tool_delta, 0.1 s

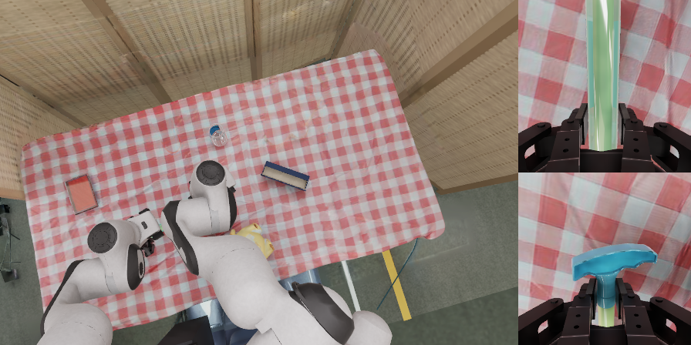R -189 1133 91, -22 96 -14, 54 0 -84, 17. L -360 1133 -17, 0 100 0, 54 0 -84, 26. Camera 1210, 0 99 17, 100 0 0

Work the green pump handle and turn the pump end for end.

R489503454499500500483 L499502453499500500474
